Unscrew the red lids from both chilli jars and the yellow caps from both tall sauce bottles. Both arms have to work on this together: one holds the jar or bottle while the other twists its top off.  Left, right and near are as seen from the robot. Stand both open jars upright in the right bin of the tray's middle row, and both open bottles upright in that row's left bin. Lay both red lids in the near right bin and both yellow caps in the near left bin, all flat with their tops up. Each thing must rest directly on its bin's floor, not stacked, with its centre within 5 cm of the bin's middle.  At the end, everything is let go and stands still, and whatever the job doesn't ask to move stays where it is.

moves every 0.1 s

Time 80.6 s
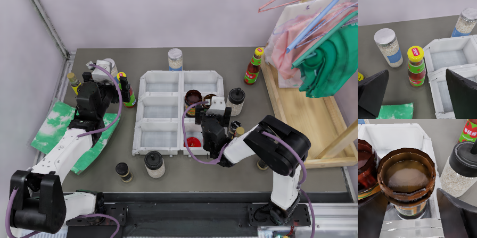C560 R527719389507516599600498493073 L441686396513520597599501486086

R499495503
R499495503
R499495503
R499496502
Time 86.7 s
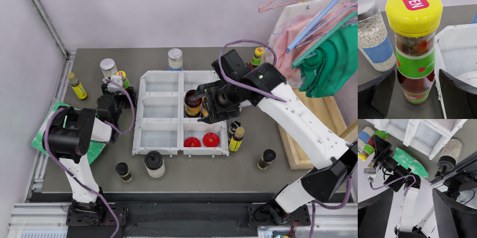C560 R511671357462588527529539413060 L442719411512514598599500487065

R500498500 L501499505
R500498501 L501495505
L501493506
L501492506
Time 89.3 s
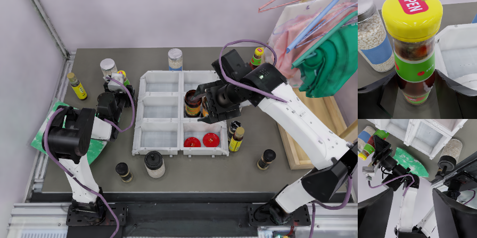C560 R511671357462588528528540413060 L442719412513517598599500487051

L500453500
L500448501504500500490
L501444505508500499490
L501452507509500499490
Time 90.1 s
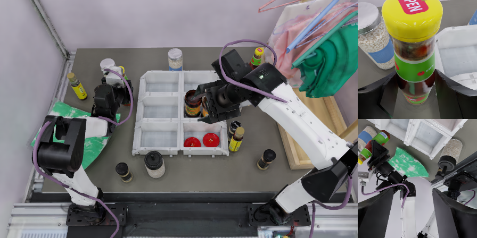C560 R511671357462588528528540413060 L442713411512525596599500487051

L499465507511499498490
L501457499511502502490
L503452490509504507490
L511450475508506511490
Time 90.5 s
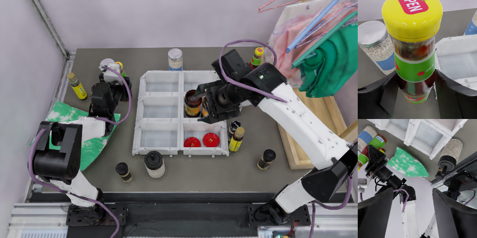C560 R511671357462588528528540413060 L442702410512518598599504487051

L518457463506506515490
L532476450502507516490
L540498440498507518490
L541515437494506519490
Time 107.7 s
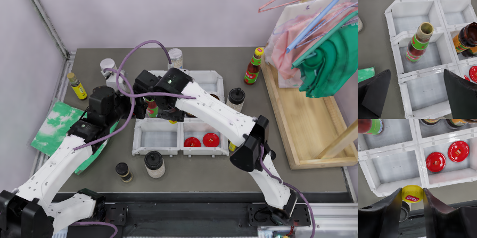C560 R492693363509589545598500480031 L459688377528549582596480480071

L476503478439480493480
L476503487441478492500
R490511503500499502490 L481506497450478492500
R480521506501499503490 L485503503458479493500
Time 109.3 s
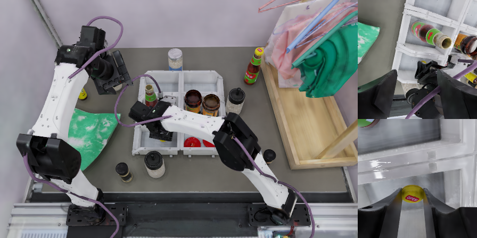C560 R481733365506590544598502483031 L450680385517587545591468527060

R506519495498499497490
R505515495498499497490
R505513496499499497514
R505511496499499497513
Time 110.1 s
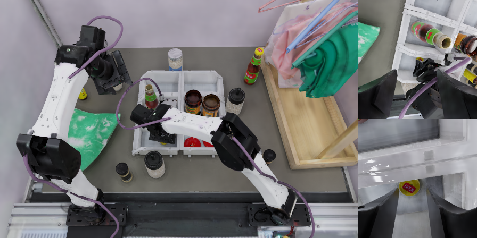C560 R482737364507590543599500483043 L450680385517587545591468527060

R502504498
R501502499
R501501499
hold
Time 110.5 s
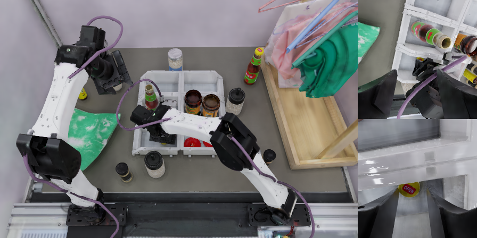C560 R482738364508590543599499483043 L450680385517587545591468527060

hold
R500497499
R500497499
R500497500
R500497500
R499497500
R499497500
R499497501
R499497501
R499497501
R503487497499500499500
R508476494498500496500
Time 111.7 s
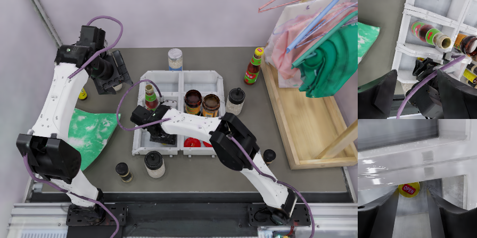C560 R483738363510590542599497484043 L450680385517587545591468527060

R507460494499500497500
R502445497
R501429507506499504500
R503416515510498507500
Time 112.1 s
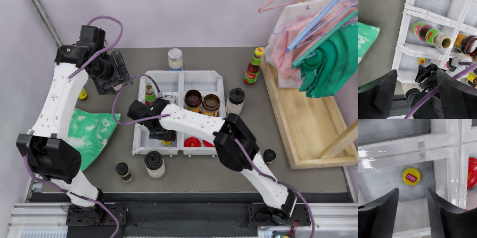C560 R483727362511590541599495485043 L450680385517587545591468527060

R518406529518498510500
R530399541524497512500
R548405552529499509525
R560417560532502506525
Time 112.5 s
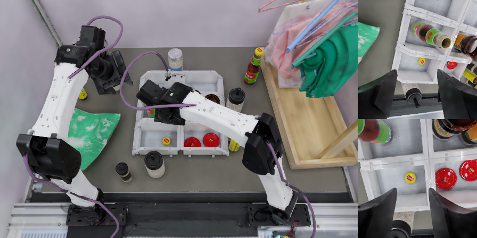C560 R492700370501582557599507488058 L450680385517587545591468527060

R566437566534505500519
R566451568536507497500
R566459569537508494500
R567458570539509493500
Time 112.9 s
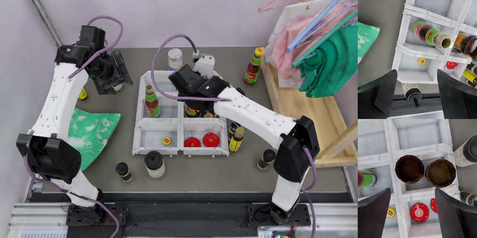C560 R514691387509563577599505485068 L450680385517587545591468527060

R568455570540509494500
R570452569541509494500
R569460567537507495500
R569468566534506495500
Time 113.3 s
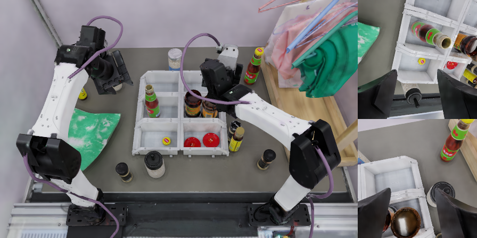C560 R537688405521538590597500477068 L450680385517587545591468527060

R566485564526504496500
R560500562520502496500
R549512556513500497500
R541522548508498498500
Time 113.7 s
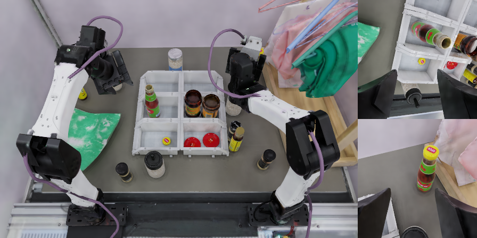C560 R559691422532525591595497468068 L450680385517587545591468527060

R528518533505497499500
R521508524505498501500
R510499515506498501500
R502494511506497502500
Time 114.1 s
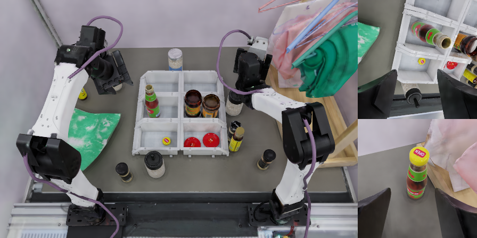C560 R566697427534525591594495466068 L450680385517587545591468527060

R499492509506497502500
R499492509506497502500
R499493508505497502500
R499493508505497502500
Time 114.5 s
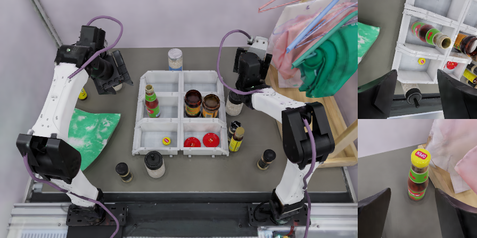C560 R566697428533524591594496468068 L450680385517587545591468527060

R500494507505498502500
R500495505504499502500
R500497503
hold
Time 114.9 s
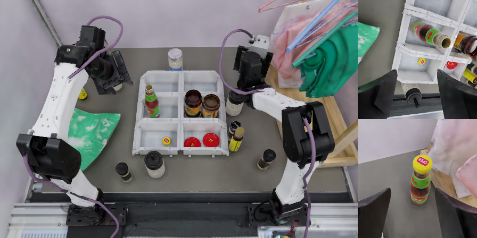C560 R566695429531521593595498469068 L450680385517587545591468527060

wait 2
R500502499
R500503499
R500502499
R500502499
R500502499
R500502499
R500502499
R500504503503495500500
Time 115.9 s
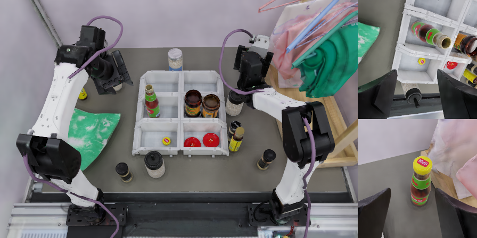C560 R566695430531520593595499469068 L450680385517587545591468527060

R500507508507489500500
R505518509508487500500
R509524509509487499500
R509523509508489498500
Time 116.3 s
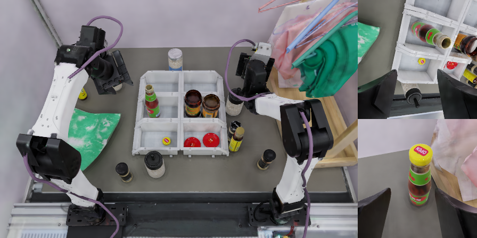C560 R569705430523519595597500476068 L450680385517587545591468527060

R505518509509490498500
R500511510510490498500
R498508510510490499500
R500509509510491499500
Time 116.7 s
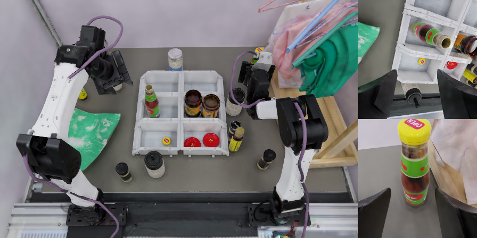C560 R571714432517517597599500483068 L450680385517587545591468527060

R501510509509492499500
R502511507507494498500
R504512505504496498500
R503503504504497498500
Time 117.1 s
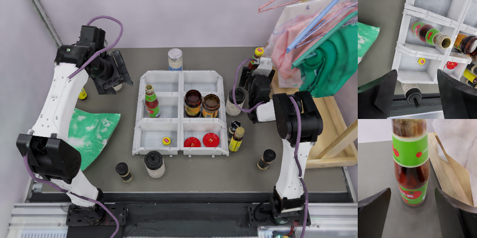C560 R573722433513515598599500487068 L450680385517587545591468527060

R501495503504497499500
R499491502505497499500
R499490502504498499500
R499491502504498499500
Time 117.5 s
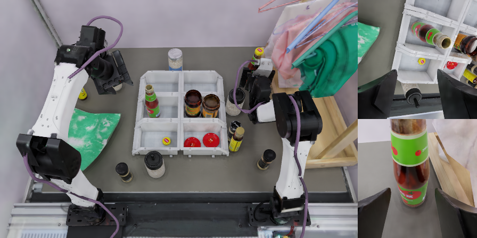C560 R573722434512514598599500488068 L450680385517587545591468527060

R500493501503499499500
R500493501503499499500
R500495500
R500497500
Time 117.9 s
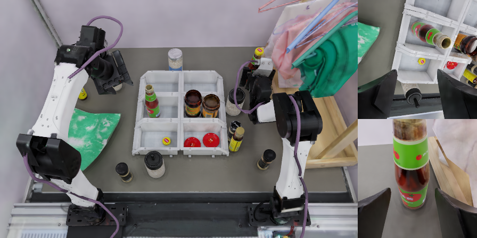C560 R573721434511511599599499489068 L450680385517587545591468527060

hold
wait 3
R501502505499500500500
R501505511498500500500
R501504517
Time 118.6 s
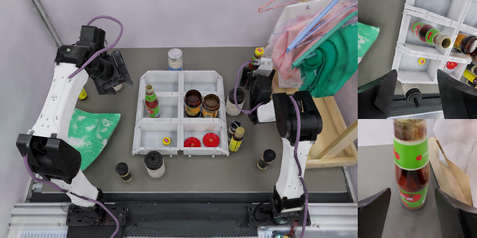C560 R573721434511511599599499489068 L450680385517587545591468527060

R500502523
R500496525
R500491524501501500500
R500493517
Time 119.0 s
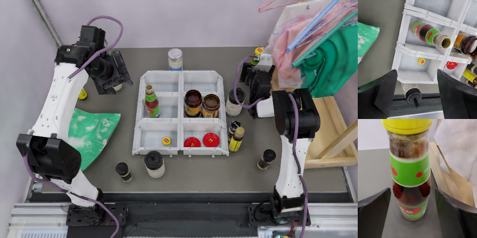C560 R573720440511511599599499489068 L450680385517587545591468527060

R500497511
R499501507
R499500506
R499500506499500500460
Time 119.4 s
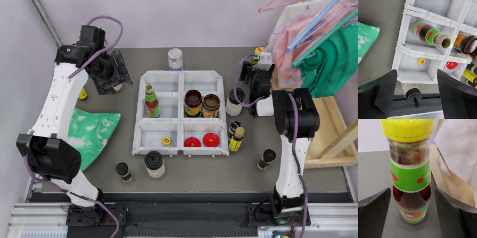C560 R573720441511511599599499489063 L450680385517587545591468527060

R499499507499500500460
R499499506499500500460
R499499504500500500460
R500499502500500500460
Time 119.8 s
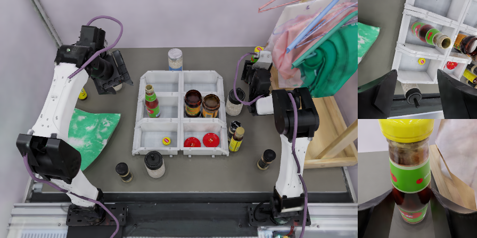C560 R573720442511512599599499489051 L450680385517587545591468527060

R500499501500500500460
hold
hold
hold
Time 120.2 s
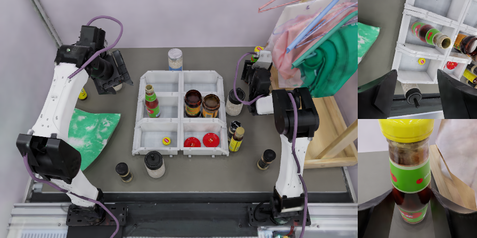C560 R573720442511512599599499489051 L450680385517587545591468527060

hold
R492495498501495500490 L502495492498496499500
R485491495501490500490 L504489485495493498500
R476486492501484500490 L507480481495491497500
R469481489501479501490 L510472477495490496500
R464476487500476501490 L512476479496493497500
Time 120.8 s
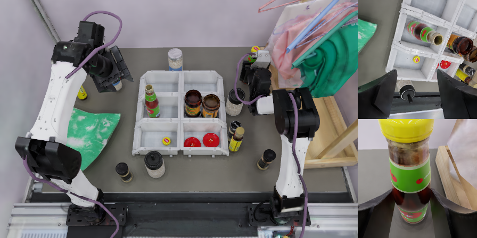C560 R569720442501513599600499499051 L451673383517586548588465532060

R462470486501475501490 L510481483497495497500
R464459492502478501490 L505492487496496499500
R467447499504481501490 L501498489496497499500
R471436506506485501490 L500502490496498500500
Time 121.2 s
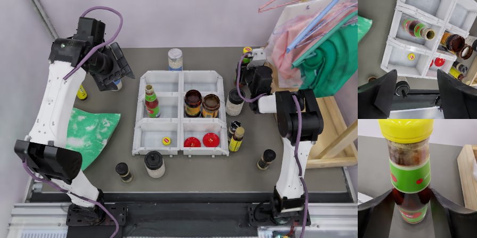C560 R561720439483521596599500517051 L453669382518586549587463534060

R473425514509488502490 L501503491496498500500
R476421516512490502490 L501503491496498500500
R478416515515492502490 L501503491496499500500
R482417512518494503490 L501503492496499500500
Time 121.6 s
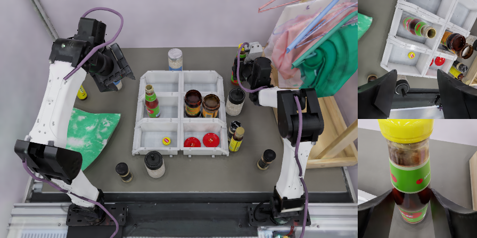C560 R557719441476529593597502524051 L453669381517586547586464535060

R486420510519496503490 L500502494
R489421509520497503490 L500501496
R491420509521497503490
R486406503526494500490
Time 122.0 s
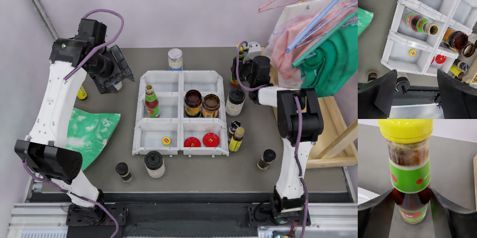C560 R556720441475532592597503525051 L453670379517588545586465537060

R481393495531491496490
R474384479534488492490
R469385463535485489490
R464399450532485488490
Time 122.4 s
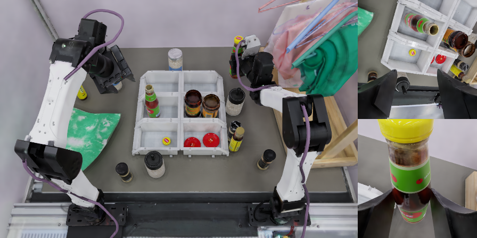C560 R550701435468520593593491534051 L453670379517588545586465537060

R461414446529486488490
R456427448525490490490
R453435450522493492490
R449439452520495494490
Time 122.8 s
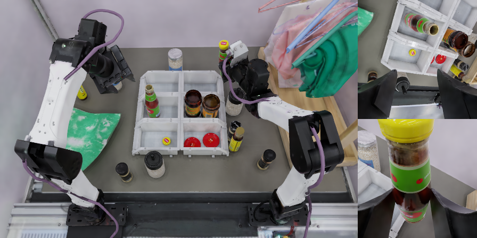C560 R535688420456512589586476546051 L453670379517588545586465537060

R450442454518498495490
R453445454517499495490
R456448455516501496490
R457450455516501496490
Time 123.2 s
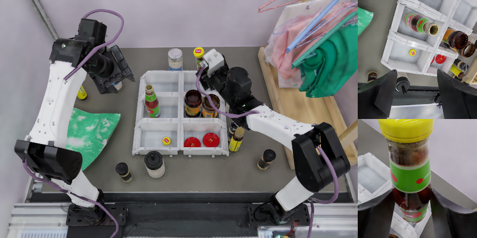C560 R515679405448509585579466551051 L453670379517588545586465537060

R458450456515501497490
R456449457516501499490
R454444458518501502490
R456449463519502507490
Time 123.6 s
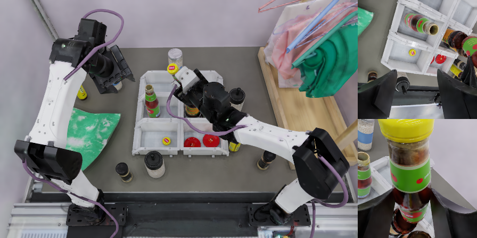C560 R497678389442510581570456555051 L453670379517588545586465537060

R457454468520502512490
R466479478518503514490
R474505485515504515490
R484522490511504512490
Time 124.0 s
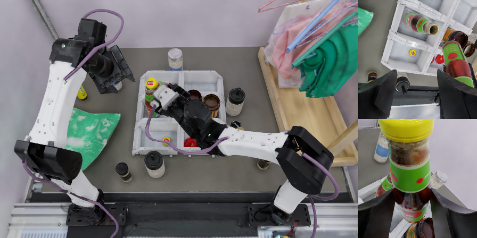C560 R482681380439502579569452554051 L453670379517588545586465537060

R492532490507504510490
R497522491506503508490 L505497491499503500500
R498506492506503508490 L510494481497506501500
R501485495508503511490 L522487468497511501500
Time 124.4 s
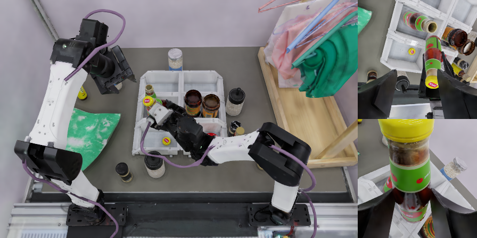C560 R479698377439508579566450556051 L456669378518588545587465534060

R503474498508503512490 L530480457496515501500
R505471499508503512490 L533476455497516501500
R506474500508503511490 L532476457498516501500
R506476499507503510490 L525482468498513501500
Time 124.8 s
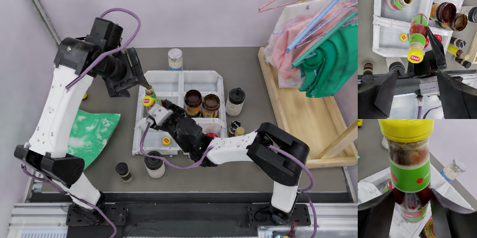C560 R479697377440505580568451554051 L468660367527586543591463518060

R506477499507502509490 L520489477499511501500
R505479499506502509490 L512502489498506502500
R503479499506501508490 L507514497496503503500
R501479499505501508490 L502516500495502503500
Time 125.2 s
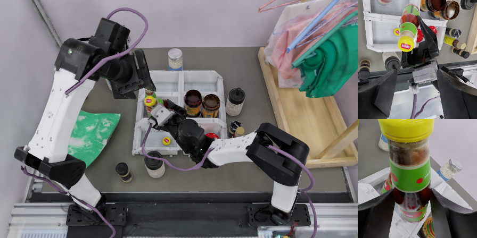C560 R480696377441501581570451552051 L472657363530585543592462511060

R499480499504500507490 L500515502496501503500
R499484499503500505490 L501511502497501502500
R500489500502499503490 L501510503497501502500
R500492500 L500509503498501502500
